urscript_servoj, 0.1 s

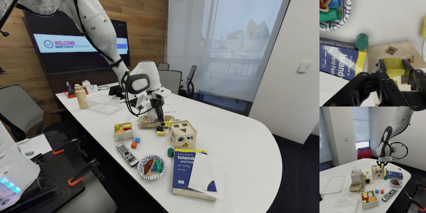R joints 11 34 -22 -123 15 166 25, 588 -158 202, 15 -16 -98, 74 67 1, 30. Camera 114 -529 591, 70 57 -43, 63 -77 -1
servoj([0.1849, 0.5963, -0.3880, -2.1503, 0.2670, 2.8915, 0.4339])
rq_move(166)

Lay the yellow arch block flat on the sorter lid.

servoj([0.1134, 0.6120, -0.3678, -2.0537, 0.2553, 2.8073, 0.3481])
rq_move(255)
